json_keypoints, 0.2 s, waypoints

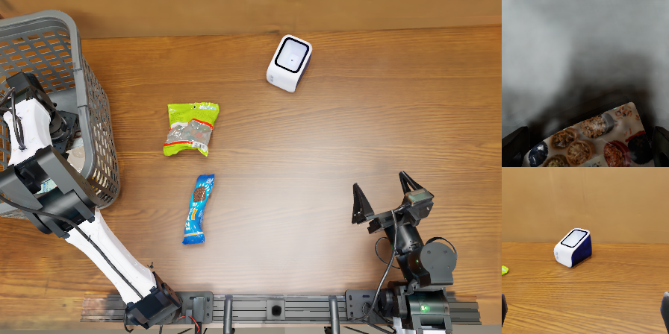R 240 -208 186, 96 27 -3, 26 -96 -10, 102. L 408 543 42, 6 24 -97, 98 -17 2, 78. Camera 33 34 904, 33 3 -95, -1 -100 -3
{"right": {"points": [124.5, -239.8, 188.8, 224.2, -149.5, 191.5, 256.1, -266.3, 179.7]}, "left": {"points": [400.2, 514.7, 158.3, 455.9, 534.9, 43.1, 359.7, 551.7, 40.9]}}

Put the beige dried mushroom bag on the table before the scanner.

{"right": {"points": [124.5, -239.8, 188.9, 224.2, -149.5, 191.7, 256.1, -266.3, 179.9]}, "left": {"points": [408.6, 523.7, 166.8, 462.2, 549.3, 52.5, 369.6, 564.9, 51.1]}}
